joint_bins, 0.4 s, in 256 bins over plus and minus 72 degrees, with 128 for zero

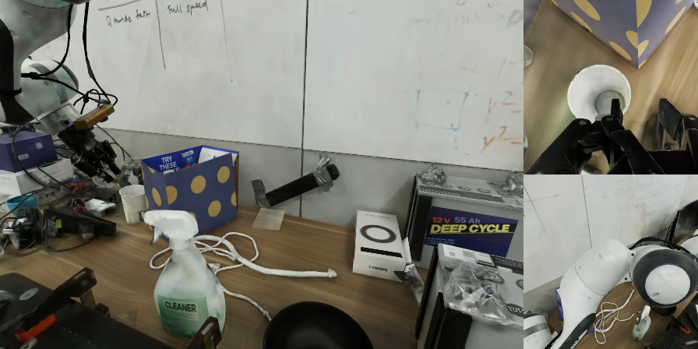R joints 29 54 30 -83 -61 115 -29, 517 477 187, 33 -33 -88, -90 -40 -19, 38. Camera 22 -267 468, 84 42 -35, 44 -90 -2

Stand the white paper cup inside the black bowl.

128 133 125 130 126 132 129 117
